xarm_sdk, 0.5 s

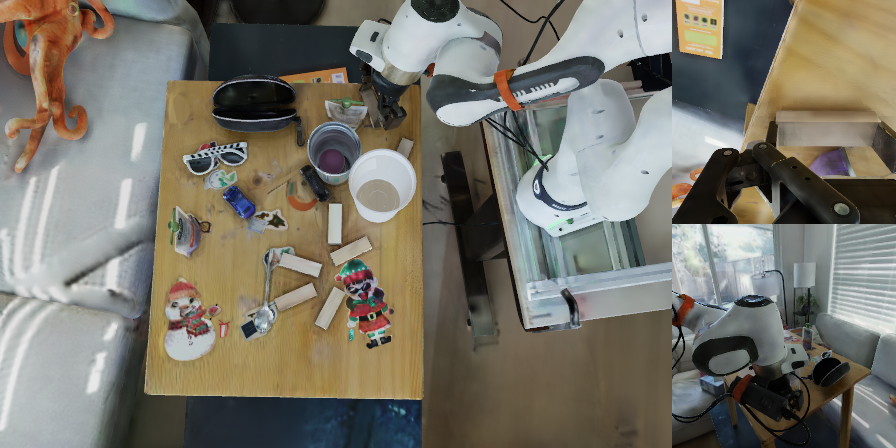R 387 -175 12, 23 6 -97, -22 98 0, 75. Camera 528 294 1235, -3 -20 -98, -99 14 0
arm.set_servo_cartesian([387.5, -175.2, 12.5, 179.7, 13.7, -167.6])
arm.set_gripper_position(725)

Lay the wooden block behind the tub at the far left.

arm.set_servo_cartesian([379.8, -180.3, 69.6, 179.9, 13.9, -168.3])
arm.set_gripper_position(345)
